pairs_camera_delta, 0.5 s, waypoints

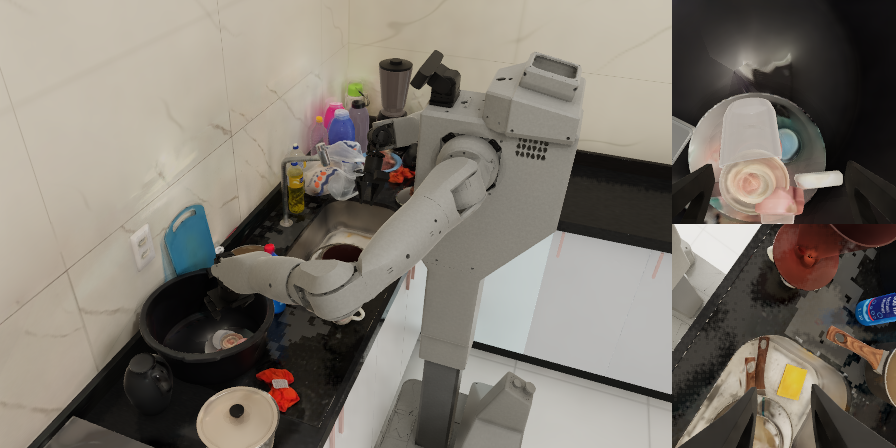R 98 -73 1912, -18 98 10, -94 -14 -30, 34. L -307 249 1718, -13 65 75, 82 -36 44, 79. Camera 1504, 0 -83 -56

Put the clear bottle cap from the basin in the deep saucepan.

R: position x=+0 y=+0 z=+0 grip=+1 | L: position x=-12 y=+17 z=-25 rotation rx=-0.5 ry=-8.0 rz=-3.4 grip=+1
